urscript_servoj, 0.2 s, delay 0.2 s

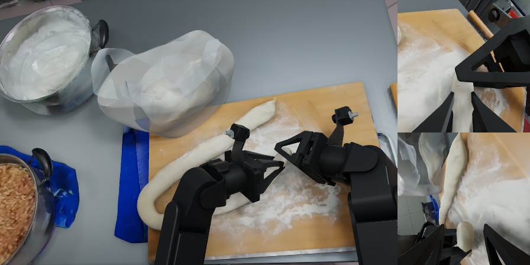R joints -42 -9 12 -50 -63 -14 67, 581 77 62, 20 85 -49, -8 -49 -87, 50. L joints 26 -5 -1 73 42 -23 -61, 557 95 57, 53 -68 -51, -47 -74 49, 19. Camera 358 17 747, 31 33 -89, 23 -94 -27
servoj([-0.7341, -0.1636, 0.2036, -0.8783, -1.1050, -0.2490, 1.1638]) # right
rq_move(127) # right
servoj([0.4569, -0.0809, -0.0240, 1.2733, 0.7279, -0.3972, -1.0631]) # left
rq_move(206) # left

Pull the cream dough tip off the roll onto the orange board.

servoj([-0.7370, -0.1662, 0.2079, -0.8671, -1.1006, -0.2477, 1.1595]) # right
rq_move(126) # right
servoj([0.4569, -0.0792, -0.0244, 1.2730, 0.7282, -0.3987, -1.0625]) # left
rq_move(210) # left
